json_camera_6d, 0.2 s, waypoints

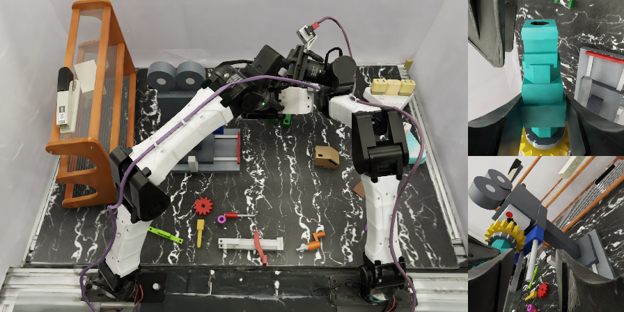R 84 -212 923, -98 -21 -5, -1 -16 99, 45. L 53 -142 863, 30 -13 95, 0 99 14, 40. Camera 921, -4 -52 -85
{"right": {"position": [0.084, -0.212, 0.923], "rotation": [0.215, -0.964, -0.157, -0.011, -0.163, 0.987], "gripper": 0.045}, "left": {"position": [0.053, -0.142, 0.863], "rotation": [0.955, 0.039, -0.294, 0.002, 0.990, 0.139], "gripper": 0.040}}

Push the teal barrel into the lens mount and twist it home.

{"right": {"position": [0.084, -0.212, 0.923], "rotation": [0.215, -0.964, -0.157, -0.011, -0.163, 0.986], "gripper": 0.046}, "left": {"position": [0.046, -0.142, 0.862], "rotation": [0.954, 0.040, -0.297, 0.003, 0.990, 0.140], "gripper": 0.000}}
